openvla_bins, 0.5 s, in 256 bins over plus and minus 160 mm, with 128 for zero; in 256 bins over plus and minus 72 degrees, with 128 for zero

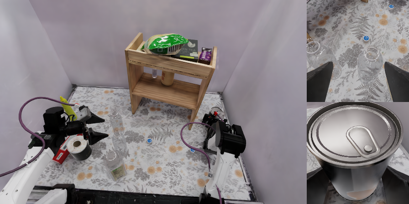R 387 104 1024, 34 -67 66, 94 27 -21, 75. L -222 113 711, 90 -13 43, 38 73 -57, 77. Camera 866, 3 -66 -75

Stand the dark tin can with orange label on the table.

128 128 129 128 128 128 103 130 134 126 129 130 131 230
